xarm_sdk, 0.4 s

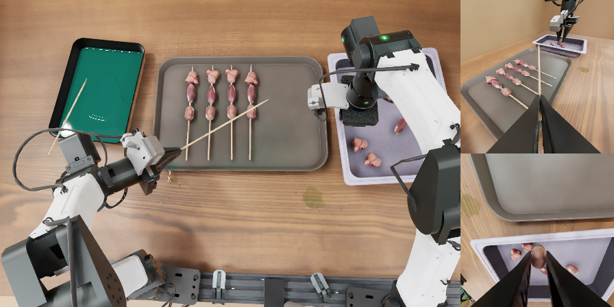R 381 -134 92, -5 0 -100, 100 5 -5, 22. L 260 225 111, 57 -75 -35, -79 -61 2, 3. Camera 32 53 880, 29 7 -95, 11 -99 -4
right.set_servo_cartesian([380.6, -133.7, 92.3, -177.2, 0.0, 92.9])
right.set_gripper_position(199)
left.set_servo_cartesian([260.4, 225.4, 111.4, 176.7, -69.6, -49.3])
left.set_gripper_position(25)

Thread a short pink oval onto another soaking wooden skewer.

right.set_servo_cartesian([356.0, -71.0, 110.9, -180.3, -2.2, 117.2])
right.set_gripper_position(105)
left.set_servo_cartesian([235.5, 172.6, 102.2, 178.0, -70.6, -60.7])
left.set_gripper_position(0)
